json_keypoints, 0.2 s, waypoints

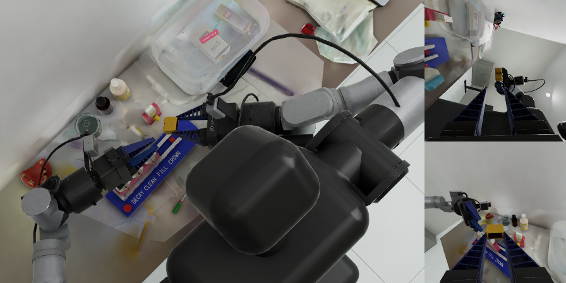R 309 -61 234, 69 69 -21, 65 -72 -26, 36. L 317 10 228, -10 -99 -10, 24 -12 96, 40. Camera 55 67 1439, 14 -13 -98, -69 -72 0
{"right": {"points": [226.0, -144.2, 259.5, 290.5, -40.8, 241.1, 326.7, -81.2, 226.8]}, "left": {"points": [329.1, 129.2, 240.2, 323.8, 6.7, 257.3, 309.2, 14.2, 199.2]}}

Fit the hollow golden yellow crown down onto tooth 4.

{"right": {"points": [226.0, -144.3, 259.4, 302.1, -53.8, 236.5, 315.1, -68.2, 231.4]}, "left": {"points": [333.0, 122.6, 237.0, 328.6, 0.8, 258.9, 311.7, 6.2, 200.4]}}
